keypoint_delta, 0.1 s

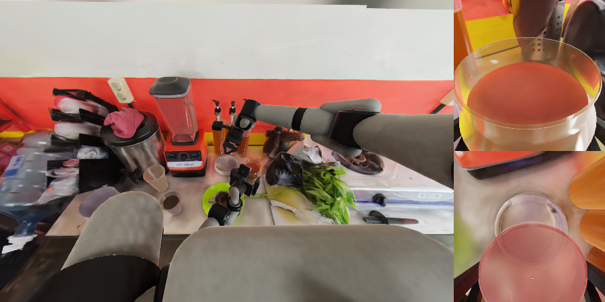R 13 482 501, -32 94 10, 25 -1 97, 79. L 111 542 385, 57 19 80, 82 -1 -58, 84. Base. Camera 636, 1 71 70, 100 -1 0

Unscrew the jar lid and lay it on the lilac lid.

R496509500511500544496501462 L500500500467501524534500476 B500500500
